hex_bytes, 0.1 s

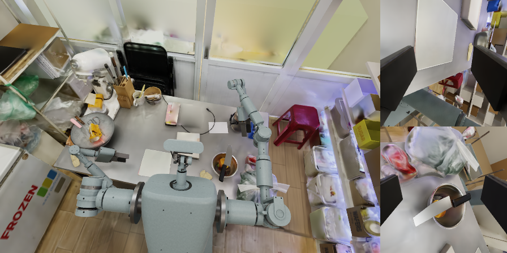R 370 1063 599, 16 66 -73, -53 -57 -63, 88. L -411 1238 492, 84 54 7, 54 -84 6, 59. Camera 1371, 1 86 52, 100 -2 0

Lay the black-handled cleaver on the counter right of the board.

7DF8267E983881176700F80080080080080080052D
